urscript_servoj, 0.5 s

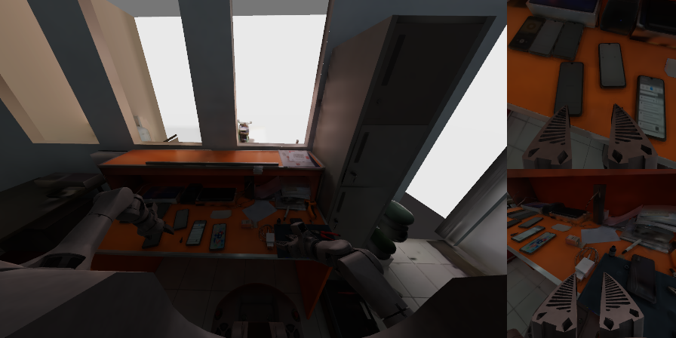R joints -103 -20 -8 -120 3 -48 20, 251 -119 78, 65 37 -67, 50 -87 0, 60. L joints 68 37 -6 -74 -45 75 12, 293 525 52, 36 12 -93, 30 -95 0, 101. Base. Camera -232 24 735, 89 1 -46, 1 -100 0
servoj([-1.7918, -0.3458, -0.1409, -2.0905, 0.0478, -0.8340, 0.3499]) # right
rq_move(127) # right
servoj([1.1846, 0.6523, -0.1047, -1.2951, -0.7843, 1.3027, 0.2142]) # left
rq_move(40) # left
set_base([0.000, 0.000, 0.0000])

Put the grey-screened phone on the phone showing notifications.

set_base([0.025, -0.004, 0.0000])
